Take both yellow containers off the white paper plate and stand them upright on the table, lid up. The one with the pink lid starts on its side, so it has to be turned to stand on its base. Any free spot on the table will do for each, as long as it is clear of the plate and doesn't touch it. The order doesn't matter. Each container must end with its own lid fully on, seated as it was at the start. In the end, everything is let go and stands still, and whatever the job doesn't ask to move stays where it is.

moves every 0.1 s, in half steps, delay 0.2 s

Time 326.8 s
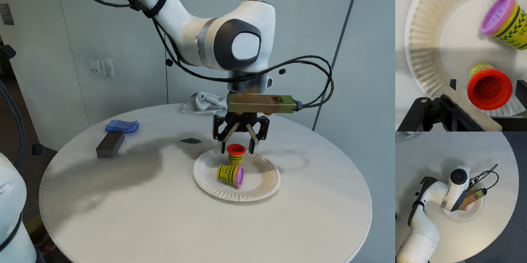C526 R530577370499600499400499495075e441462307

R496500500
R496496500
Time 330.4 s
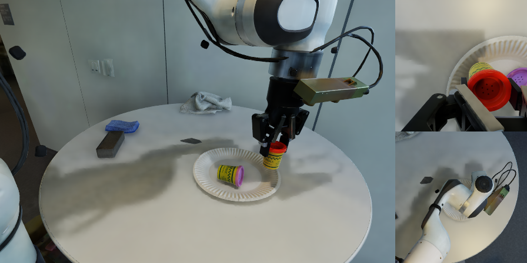C526 R548564350499600500409499458051e444462305

R581506447501472497490
R576510452499474498490
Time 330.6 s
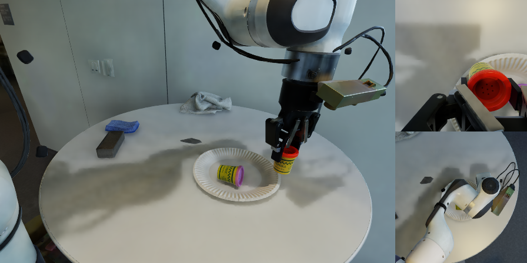C526 R553565346499600500413499450051e446463306

R560508464499480498490
R547518478499486498490
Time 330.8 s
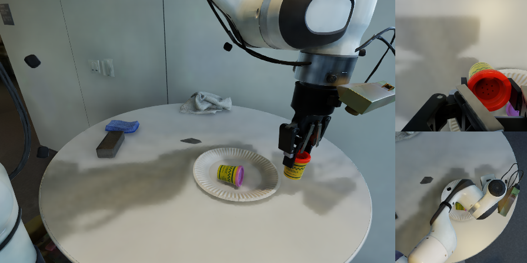C526 R557565342499600500417499444051e448463308

R537526488499490498490
R530528493501492497490
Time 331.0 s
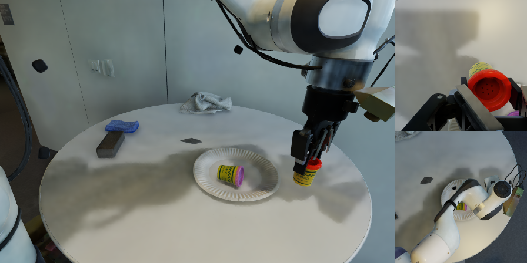C526 R562567338499600500421499439051e451465310

R529528494501492497490
R530522493502494495490
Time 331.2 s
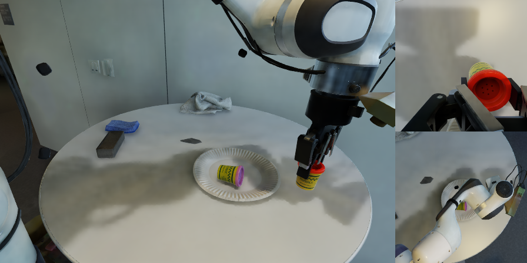C526 R562568338498600499422498438051e452465311

R533518494503496494490
R531516495503496494490
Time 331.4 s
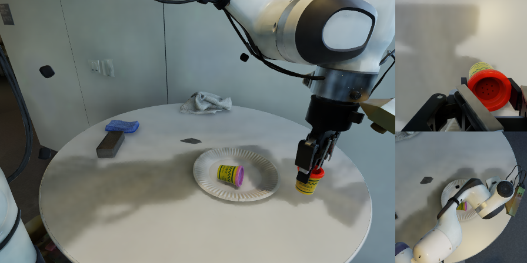C526 R562571337497600499423497436051e453466313

R531516495503496494490
R531516495503496492490
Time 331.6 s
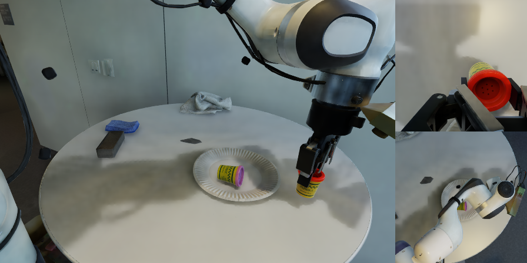C526 R563572337496600499424497435051e454467313

R530512498503498492490
R528506501503498492490
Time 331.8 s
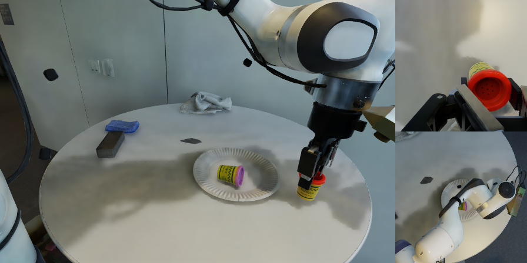C526 R563574336496600499425497434051e455467314

R524502503503500492490
R524498503503500492490
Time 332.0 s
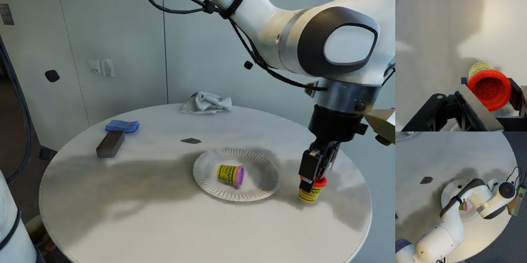C526 R564575336496600499425497434051e455467314

R524498503503500492490
R521498502503500494490
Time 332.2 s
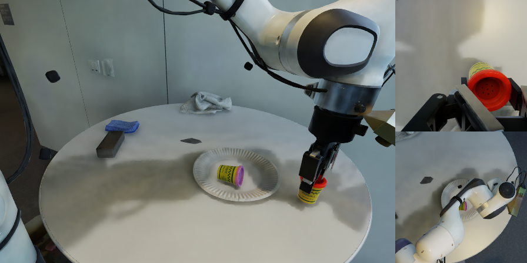C526 R564575336497600499425497434051e455467314

R517498502
R512500501
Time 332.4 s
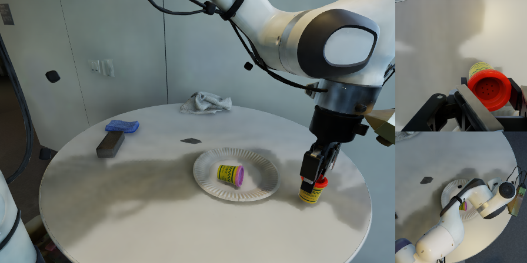C526 R565575336498600499425498434051e456467314

R507500501
hold
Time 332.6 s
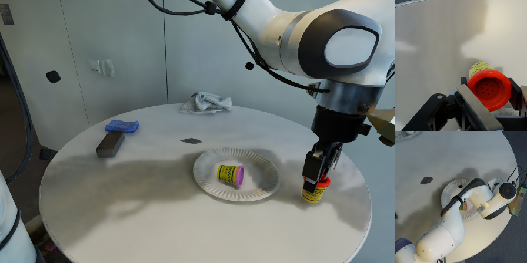C526 R566575336499600500425499434051e456468314

hold
hold
